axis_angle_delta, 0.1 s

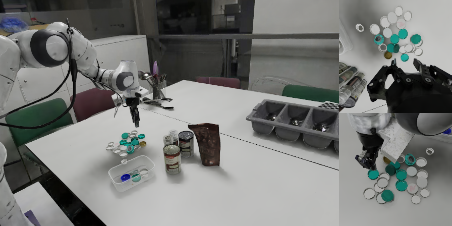R 658 214 107, -2 2 -100, 44 90 1, 58. Camera 47 -666 633, 64 64 -42, 68 -73 -8

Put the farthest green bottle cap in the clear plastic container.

position: 2.4 0.7 -2.4; rotation: -0.61 -0.57 -0.54 1.8; gripper: 5.8
